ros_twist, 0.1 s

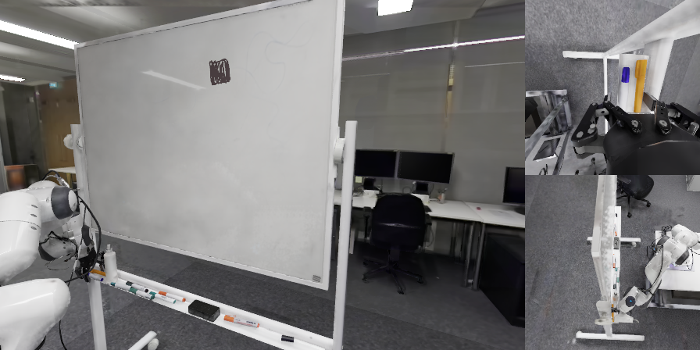R 502 529 0, 25 2 -97, 97 6 25, 72. Camera -191 -724 705, 89 44 -16, 44 -90 1

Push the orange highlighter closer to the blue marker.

twist: {linear: {x: 0.004, y: -0.001, z: -0.026}, angular: {x: 0.00, y: 0.00, z: 0.00}}
gripper: {position: 0.072}
